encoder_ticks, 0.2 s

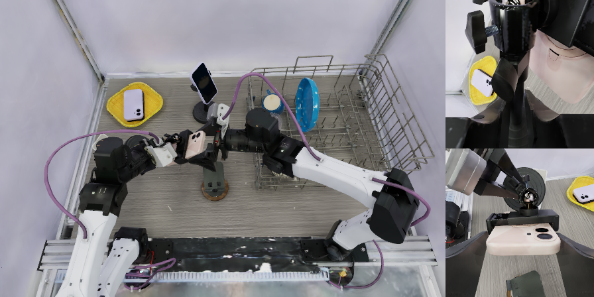R joints 52 85 66 10 -28 -4, 223 109 295, 16 98 -13, 99 -16 -1, 81. L joints -6 39 44 -32 25 55, 252 234 241, 76 -50 -41, -64 -45 -62, 16. Camera -173 32 968, 50 1 -87, -1 -100 -1
2637,3015,2801,2162,1727,2004,81,1981,2490,2552,1680,2329,2677,16

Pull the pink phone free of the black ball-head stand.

2638,3028,2816,2167,1733,2009,40,1981,2490,2552,1680,2330,2677,0
